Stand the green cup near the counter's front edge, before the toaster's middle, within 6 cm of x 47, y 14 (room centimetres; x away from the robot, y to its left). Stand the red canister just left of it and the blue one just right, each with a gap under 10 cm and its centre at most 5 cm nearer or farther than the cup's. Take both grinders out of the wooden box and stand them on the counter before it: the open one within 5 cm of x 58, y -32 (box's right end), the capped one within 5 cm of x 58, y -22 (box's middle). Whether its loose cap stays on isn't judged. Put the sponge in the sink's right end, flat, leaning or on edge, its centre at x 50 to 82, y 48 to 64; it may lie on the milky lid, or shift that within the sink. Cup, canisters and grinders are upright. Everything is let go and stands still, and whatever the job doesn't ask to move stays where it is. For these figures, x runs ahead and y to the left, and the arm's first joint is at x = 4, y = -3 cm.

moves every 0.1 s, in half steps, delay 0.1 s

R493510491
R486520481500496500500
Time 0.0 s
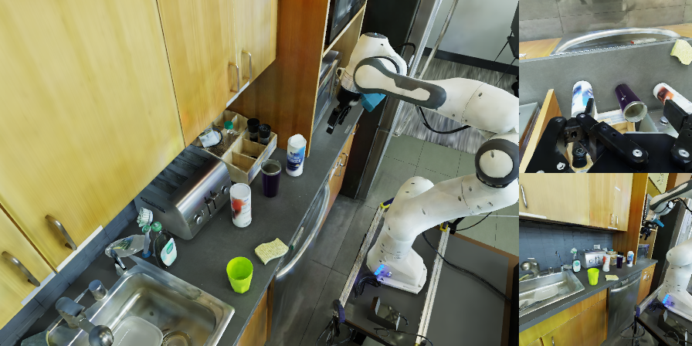C546 R564703502476597494446482418086e653650412

R465546455501488498500
R444568433503482497500
R422594408505472498500
R410612390507464499500
R408622380507456499500
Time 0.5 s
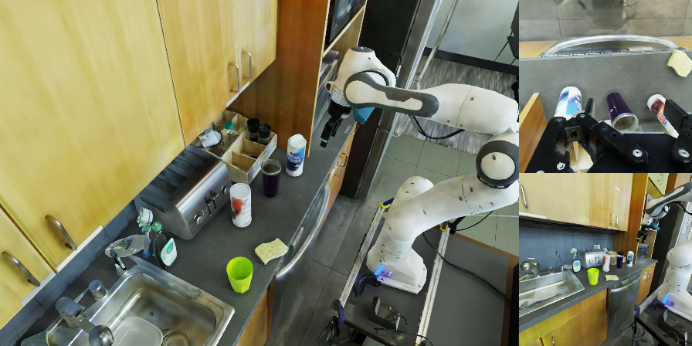C546 R555716490482598492455485412086e653649413

R409624378509450499500
R408624380509446499500
R407624382510444498500
R406626384510444498500
R404626385510442498500
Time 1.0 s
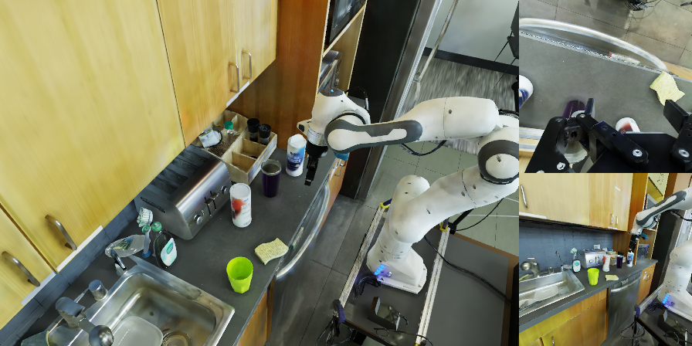C546 R539740467488599493486491401086e648647419

R401628386510442498500
R401628386508444497500
R399630385508448497500
R398630387508450497500
R402622393505458498500
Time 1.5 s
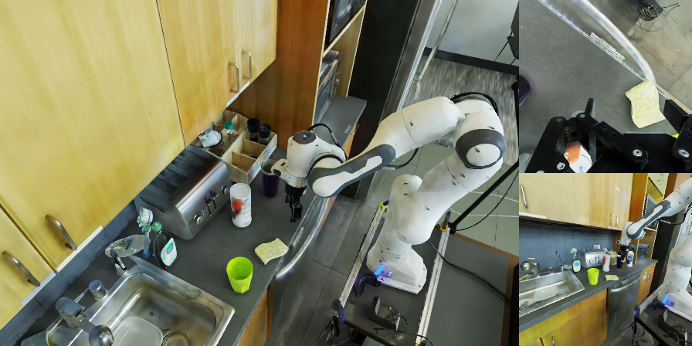C546 R523763445492600497520498402086e629642426

R405612403504464500500
R420586427502474501500
R435562448500482500500
R455534474500490500500
R465512489501494503500
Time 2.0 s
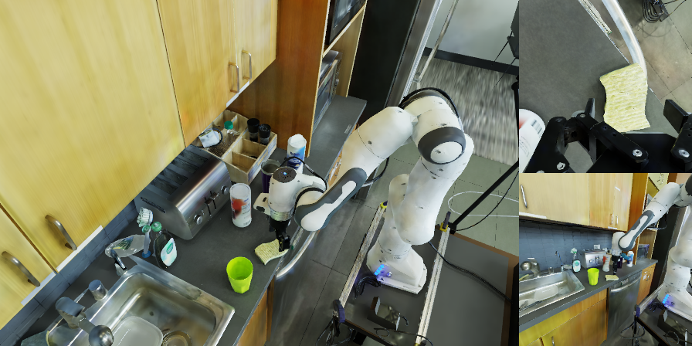C546 R512780431495600497535499406086e608641428

R476500496
R481494498
R486494498
R486494498
R490496498
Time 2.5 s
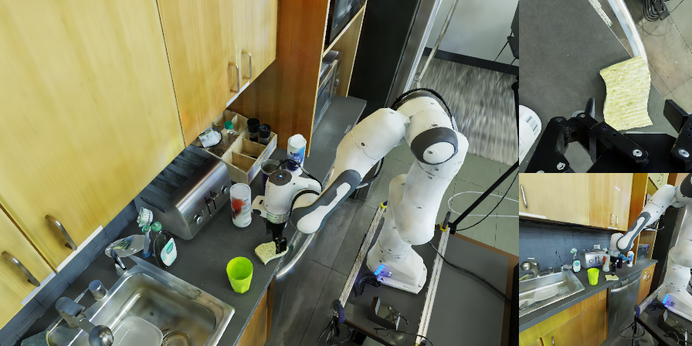C546 R510780431494600497536500407086e604642428

R494498499
hold
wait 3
R500508500
R501516498
R502530496
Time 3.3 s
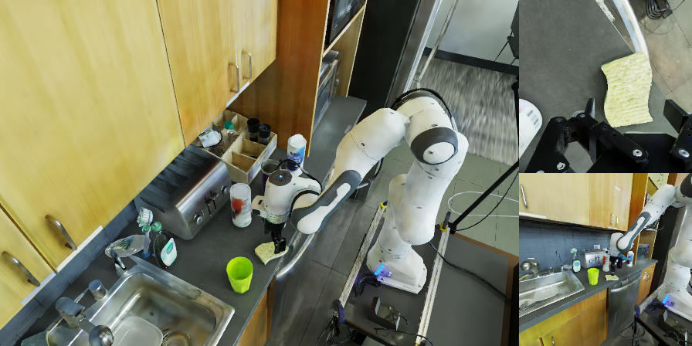C546 R509780430493600498537500407086e603642428

R502542494498498499500
R504548495
R503550497
R505544498
R505536498
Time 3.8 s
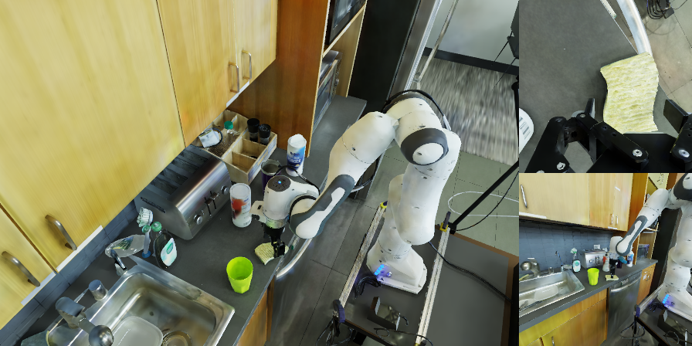C546 R509788430493600497538500408086e598643429

R505522498
R504512500
R504504500500500500460
R504500500500500500460
R504498500500500500460
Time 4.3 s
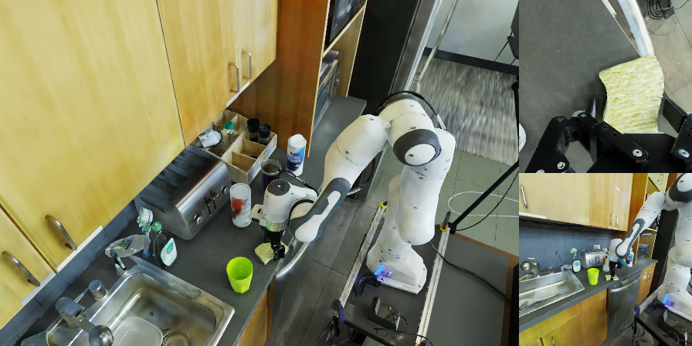C546 R509791430494600497538500408075e594644429

R504498500500502500460
R504498500500502500460
R504498500500502500460
R504486500500502500460
R504474500500502500460
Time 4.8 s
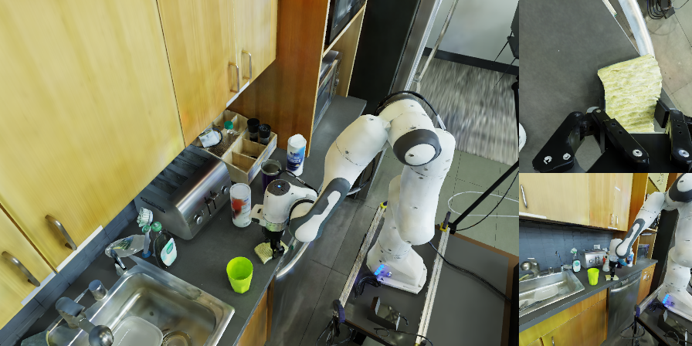C546 R509791430494600497538500408060e595644429

R504448500
R506424501
R509420499
R510422498
R512444498
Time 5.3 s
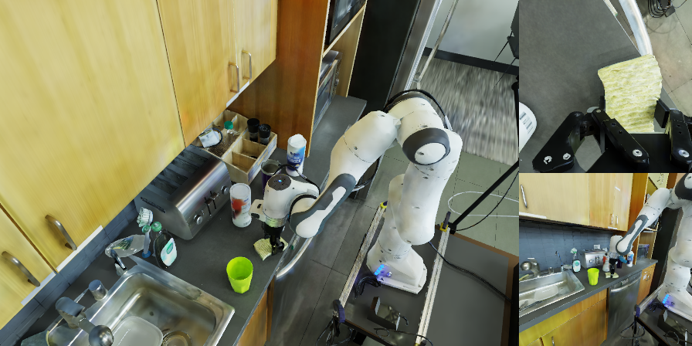C546 R508783430492600498538501408060e600642429

R512466497
R511482496
R511492496
R511494496
R509492495
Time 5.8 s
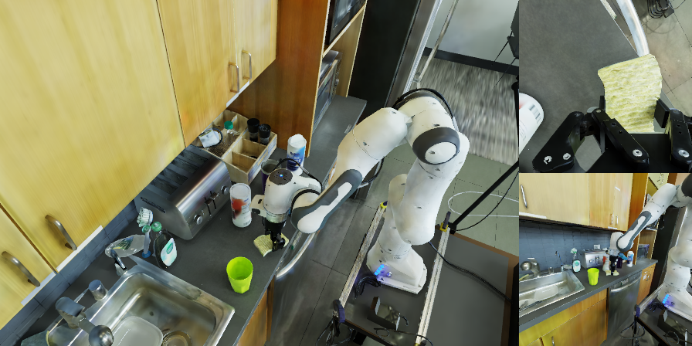C546 R509779430492600498539501408060e605641428

R504492495
R500492496
R499496497
hold
hold
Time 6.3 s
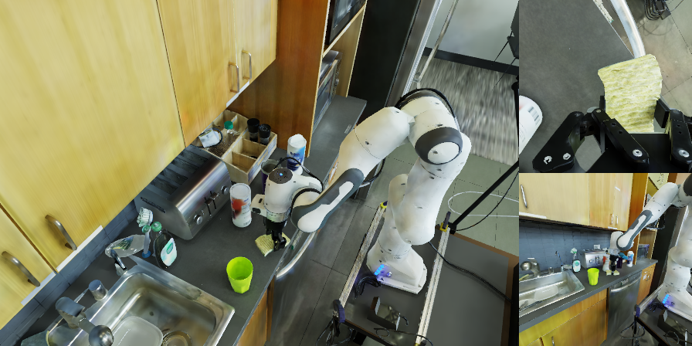C546 R510777430494600497538500407060e606641428

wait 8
R489492500
R482480501
R453452497
R428428495
R393408480
R369398466
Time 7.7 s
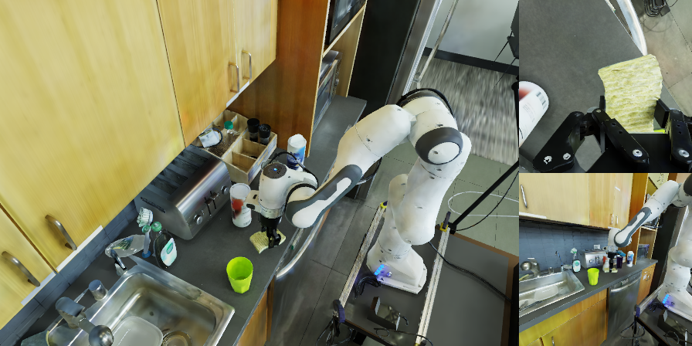C546 R501768429493600497537500407060e605642428

R352412445
R340430431
R338460415503502497490
R335484408504502495490
R338512396504502495490
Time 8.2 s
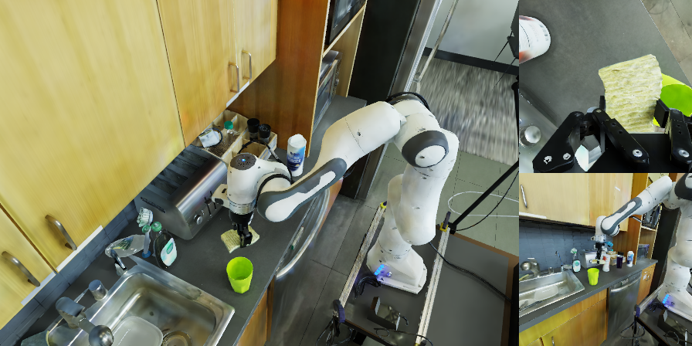C546 R476751413492600496537499407060e592646426

R341532388504502495490
R349556385
R357572382
R367590384
R375604386504504500490
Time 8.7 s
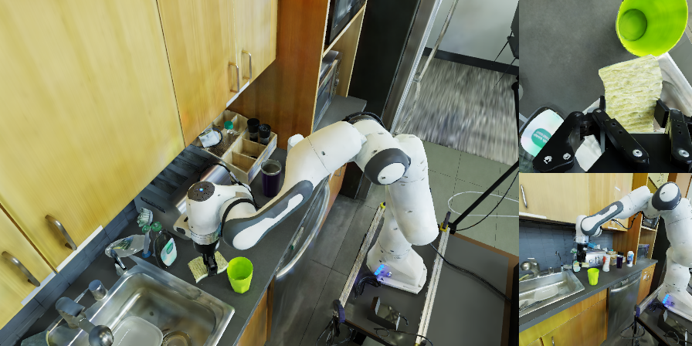C546 R453759388494600495536498407060e568659420

R388620391504504500490
R397632395506504501490
R411648408506502501490
R418658417506502502490
R433670439506502502490
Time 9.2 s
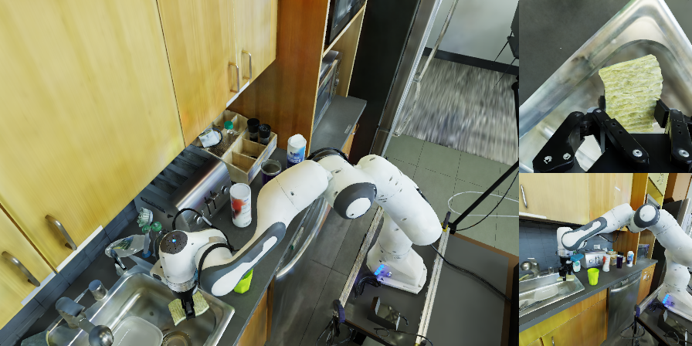C546 R440782365495600495535497406060e550682410

R442678458507502505490
R451662481507502505490
R458644497507502509490
R461608509507500509490
R463580515506500511490
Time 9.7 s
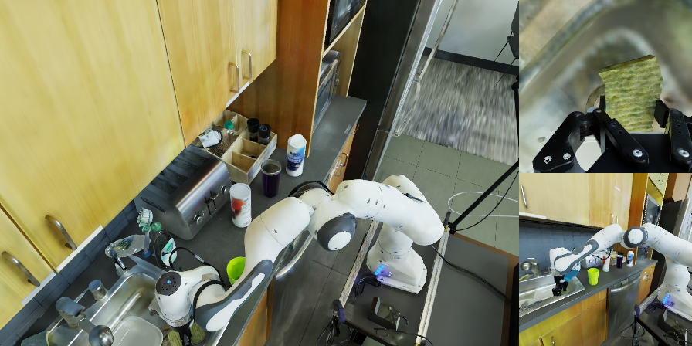C546 R438812357498600496533496406060e543704404

R467554516504500511490
R469538517504500511490
R471528516505498509490
R473522517505498509490
R476518516505498509490
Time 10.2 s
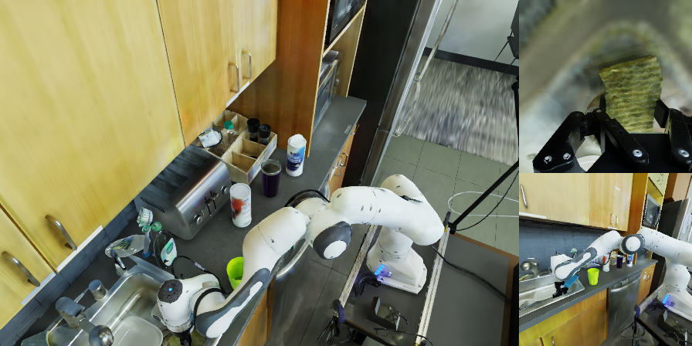C546 R436818358497600495533496406060e541711403

R478514517505498509490
R480510515507498509490
R480508515507498509490
R480508517507498509490
R480508517506498507490
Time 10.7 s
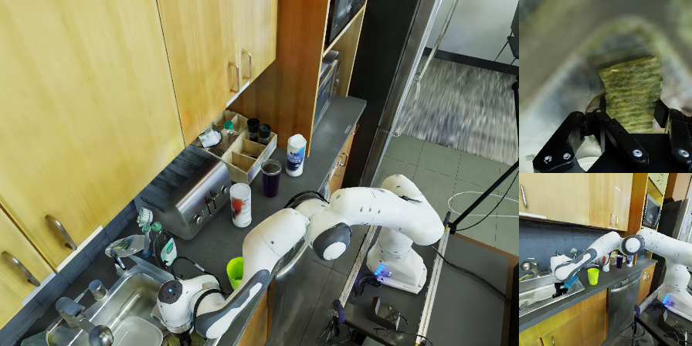C546 R435819358496600496533497406060e541712403

R485510515504498506490
R489508511
R494506504
hold
hold
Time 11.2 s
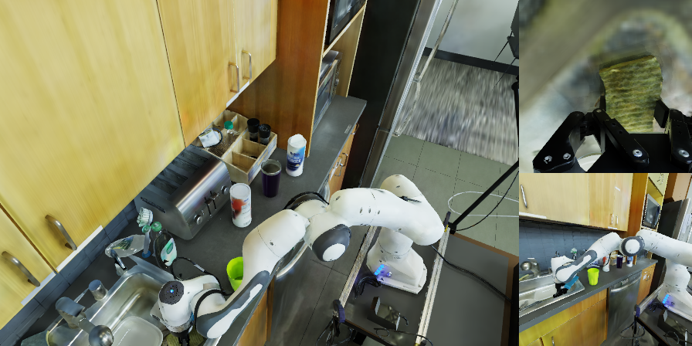C546 R434820360494600498534500406059e541713403

hold
hold
hold
hold
R501498503500500500519
R501498503500500500519
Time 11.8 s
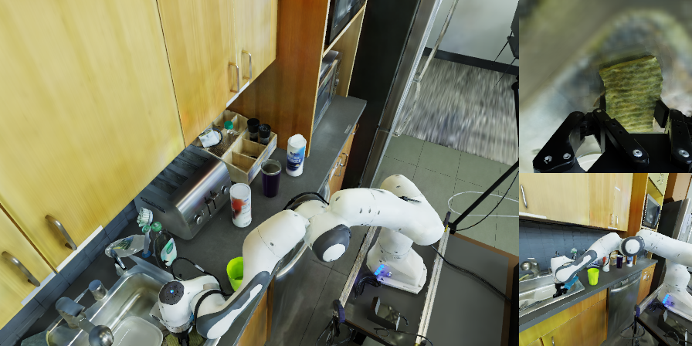C546 R433820359493600497534500406059e541713403

R502498501500500500519
R502498501500500500513
R502486501
R502474501
R502452501
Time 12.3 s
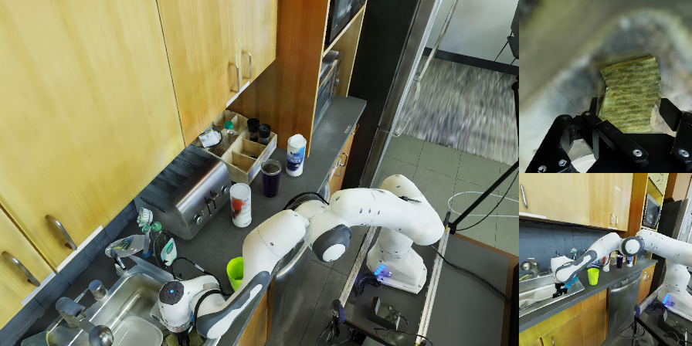C546 R433820359493600497534500406078e541712403

R504434502
R518412508502502496500
R538398514502504494500
R567376527506510492500
R590356539507514490500
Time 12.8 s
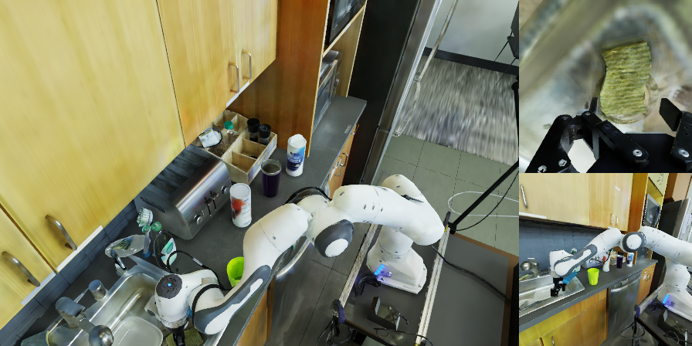C546 R431808359490599497533501406078e543705403

R613344551508516486460
R631338560508518486460
R645342567508520486462
R655348569508522486472
R665360573506522485482
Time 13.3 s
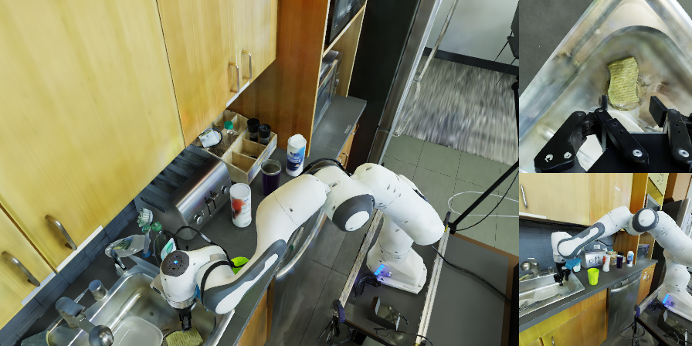C546 R441781365491600502524504403051e553679407

R671368573506522485492
R676394576504520486500
R681414580503518488500
R670454575502516490500
R658484572501512492500
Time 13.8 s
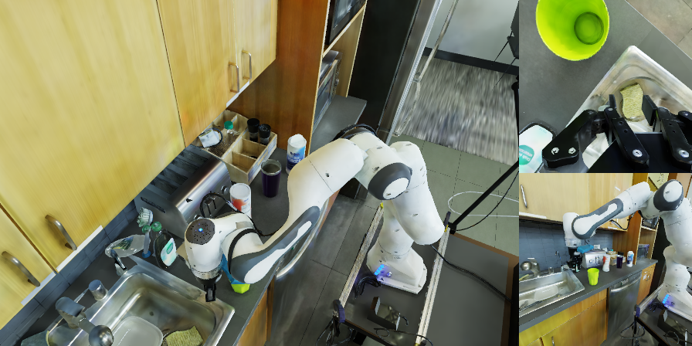C546 R463758377496600507513508401038e572657413

R626504552499508493500
R592514533498506495500
R558512516
R537508505
R525502498
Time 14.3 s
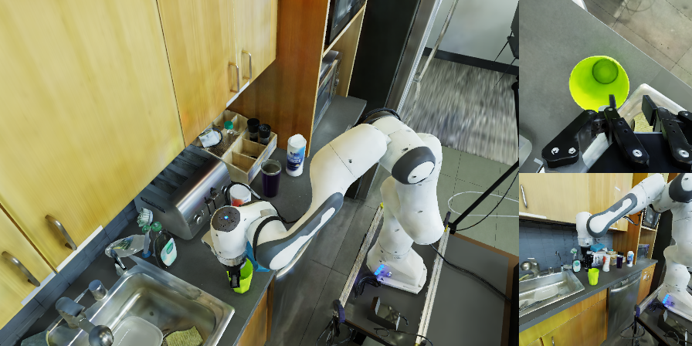C546 R480758386500600510509510401038e584649418

R519500495
R518498494
R517498496
R512498498
R507498499
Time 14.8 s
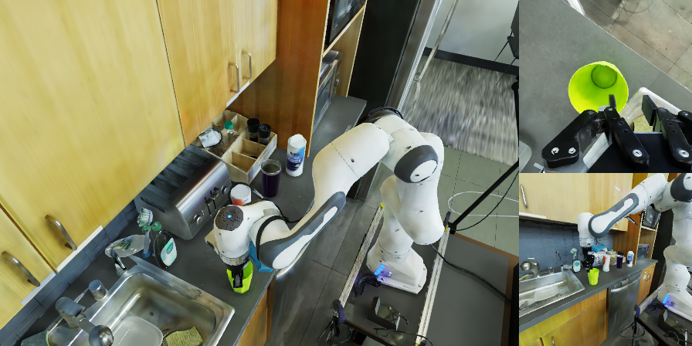C546 R482758386500600508508508401038e586648418

R503498497
hold
R497502497
hold
hold
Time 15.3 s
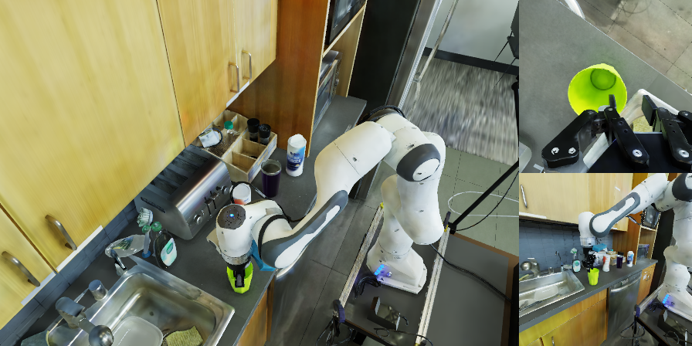C546 R483758385500600508508508401038e586647418

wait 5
R498510499
R500518500
R502532501
R504542502
R503546503
R502546505
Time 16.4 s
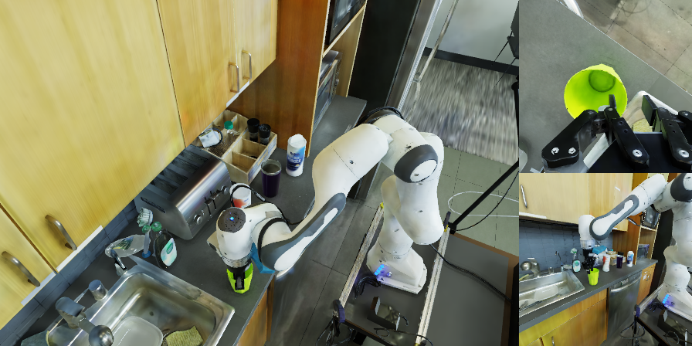C546 R483763385500600507508507401038e585648418

R501540507
R499534506
R499520506
R500510504
R500502504501498503462
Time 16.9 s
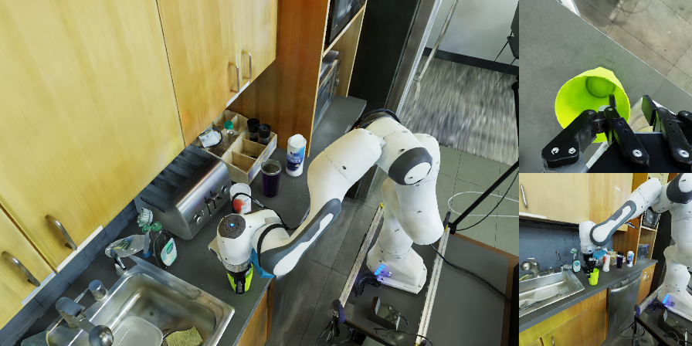C546 R483769385500600507508507401038e582649417

R500500504501498503462
R502500505502498501464
R504498506502498501475
R504498506502498501484
R502498505502498501494
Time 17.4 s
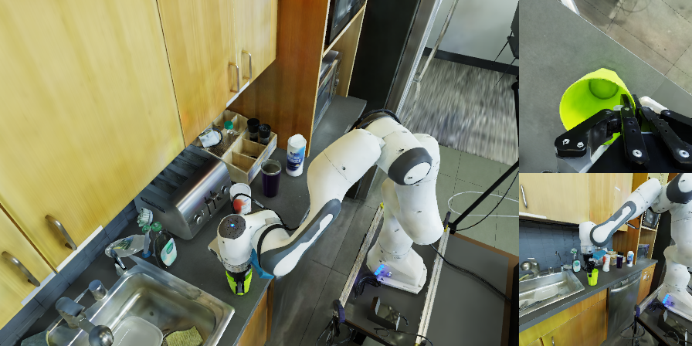C546 R483769385500600506508506401006e582650417

R504490506502498501495
R504480506502498501495
R503456503
R503434503
R505428504
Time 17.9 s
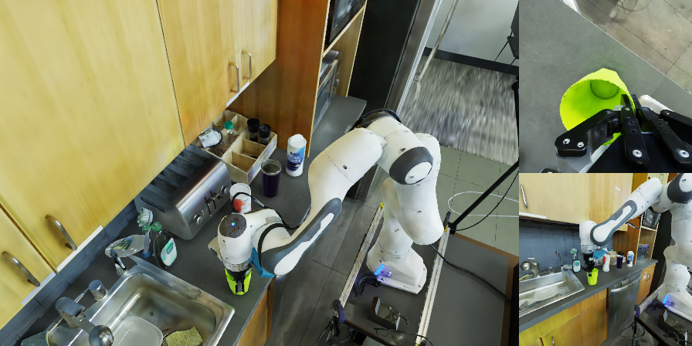C546 R482767385498600506509506401006e584649418

R507430505
R507450503
R506468501
R504480500
R504486500502500494495
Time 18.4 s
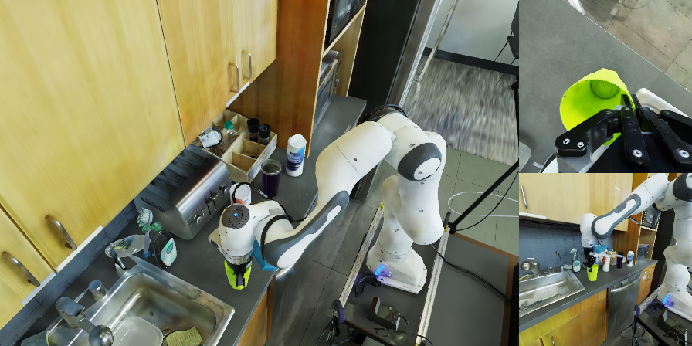C546 R482759386497600507509507401006e588647419

R503488499502500494495
R501488498
R499490497
R499496497
hold
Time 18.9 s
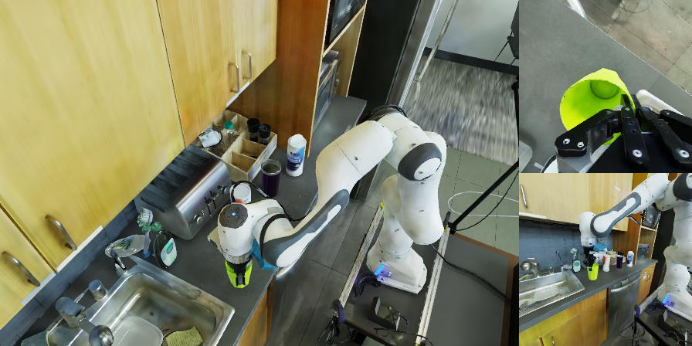C546 R483757386499600508509508401006e588647419

hold
R498504499
R498504499
R498504499
hold
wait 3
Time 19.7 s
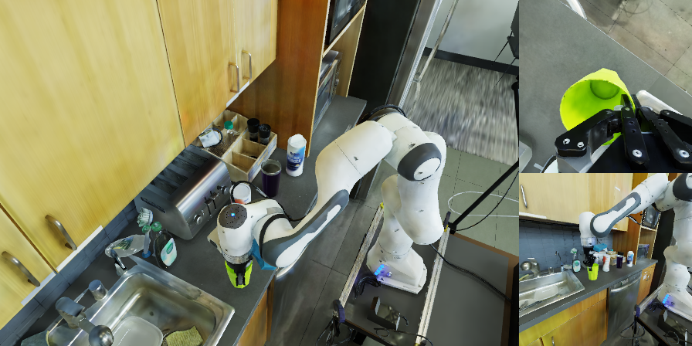C546 R483758386500600508509508401006e588647419

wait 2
R504500511
R510500522
R532504562
R555508600500502500495
R581512641
R597510665498504504495
R604512669497504507495
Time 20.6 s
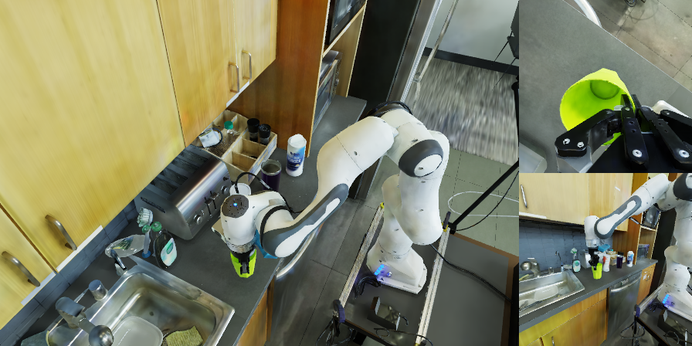C546 R488760400503600509508509401006e591645422

R607514661497502507495
R593518629497502507495
R577518598497500507495
R554518558499500508495
R535518530499498508495
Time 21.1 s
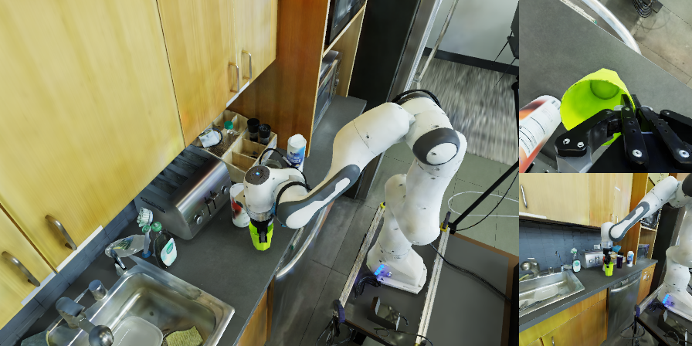C546 R502764427503600508506507400006e604642428

R520522513501498509495
R512524507501498509495
R510522507501498507495
R508520508499500506495
R505516509
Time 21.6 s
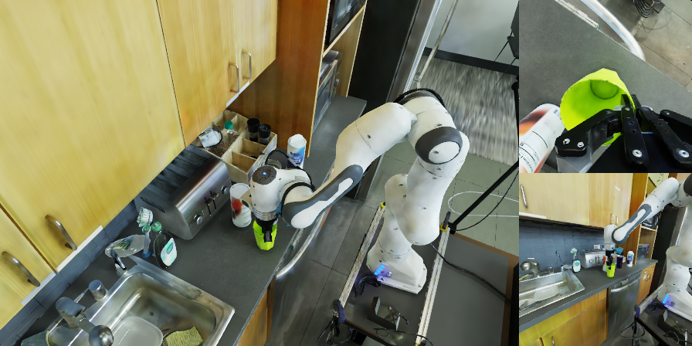C546 R505767428502600507506507400006e606641428

R503512508
R503510508
R503508508
R503506508
R504506506
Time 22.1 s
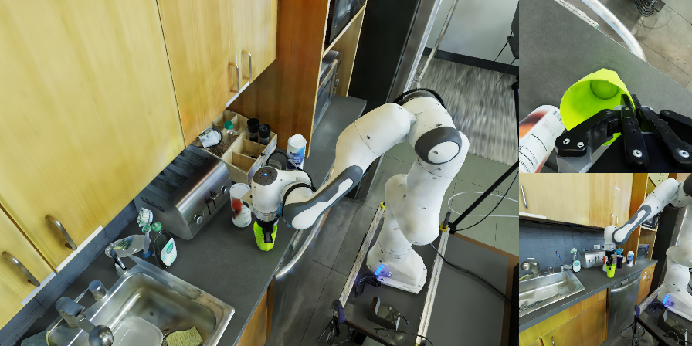C546 R505769429501600507506507400006e605641428

R505502504
R506500502
R506500502
R504500502
hold
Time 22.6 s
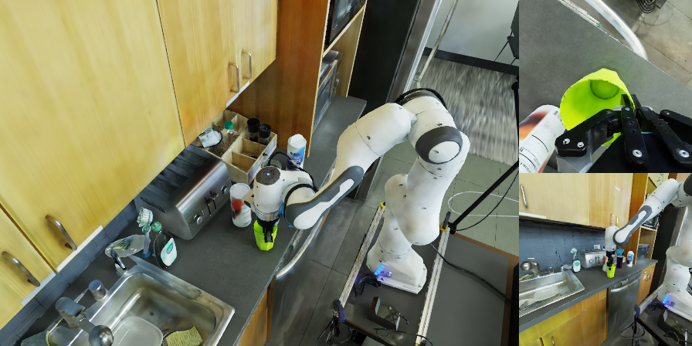C546 R505769429499600507506507400006e606641428

hold
hold
hold
R503498499501500498527
R501498498501500498527
R501486498501500498526
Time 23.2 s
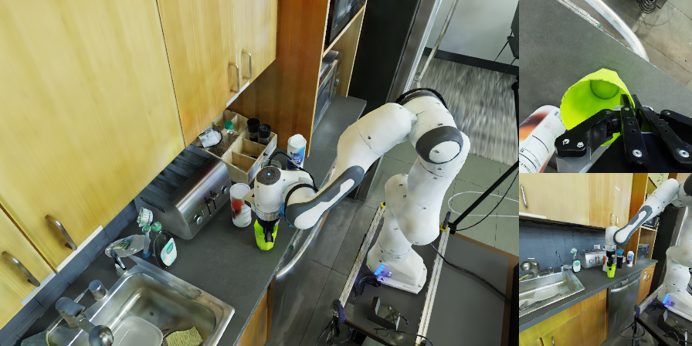C546 R505769430499600507506507400012e607641429

R499470497500500500516
R500446496501500498507
R501424494
R497418501501500498500
R492424508500502500500
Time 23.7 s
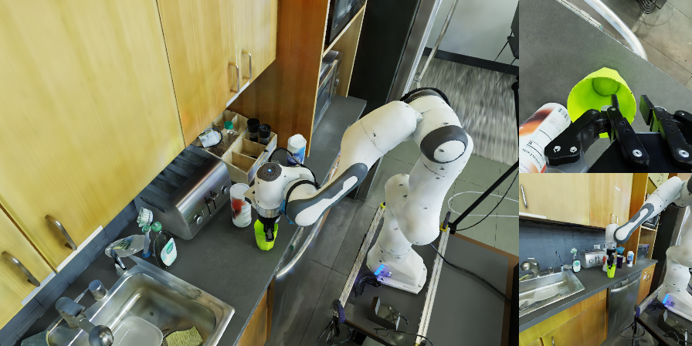C546 R505762430499600507506507400033e610641429

R478428551496514509540
R464430595495526517540
R450430637493540527540
R438430656491548535540
R429446639492544534533
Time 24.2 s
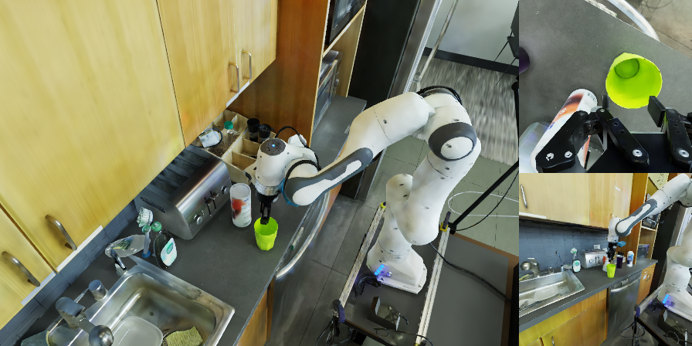C546 R500750448487599507489505401063e616640431

R424460616494538530524
R435478570494526519515
R446492535495518511505
R457502510496510505500
R465504500497508503500
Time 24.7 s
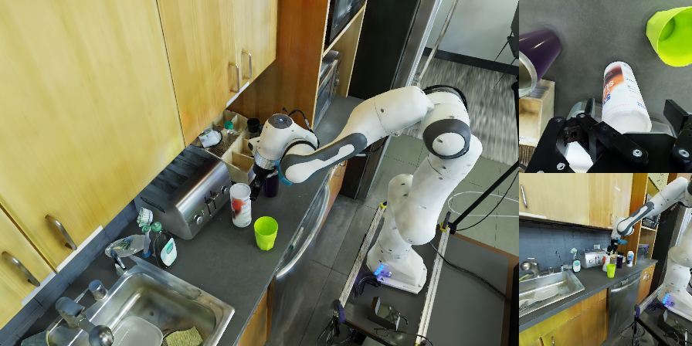C546 R493745464476597508475502403087e616640432

R470502498497506501500
R473500497497506501500
R476498496497506501500
R476498496497506501500
R478500495497504501500
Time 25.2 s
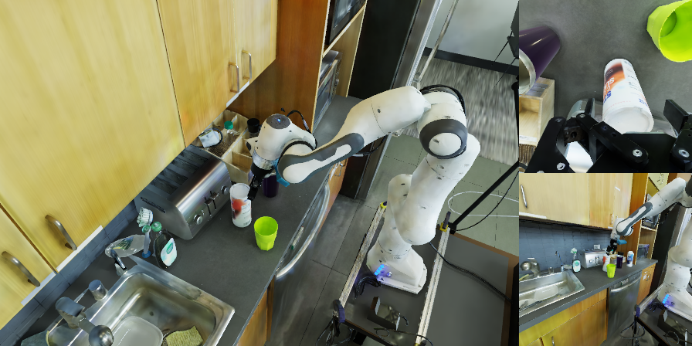C546 R491745464475597508473501404087e614641433

R485502496
R491502496
R497500497
hold
R503498499
